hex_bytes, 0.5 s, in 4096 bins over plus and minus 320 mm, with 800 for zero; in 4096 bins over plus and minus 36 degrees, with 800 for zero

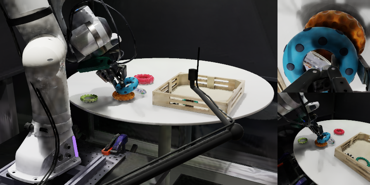R -76 461 1421, 40 89 22, -84 26 48, 29. Camera 503, 0 32 95, 100 0 0

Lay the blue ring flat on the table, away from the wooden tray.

7AC81470B7D68307FEFFA
